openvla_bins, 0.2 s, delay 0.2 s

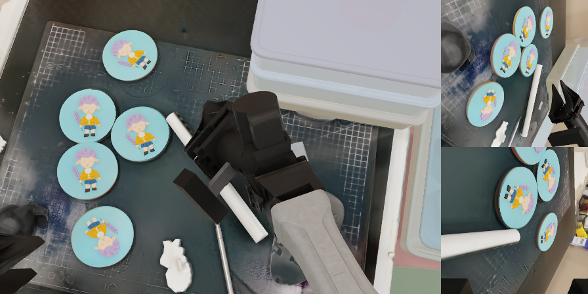R -8 -55 864, -59 -26 77, -51 -62 -60, 30. L -256 153 741, 49 -44 75, 35 -69 -63, 74. Camera 893, 0 -28 -96

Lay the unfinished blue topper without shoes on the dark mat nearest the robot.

done
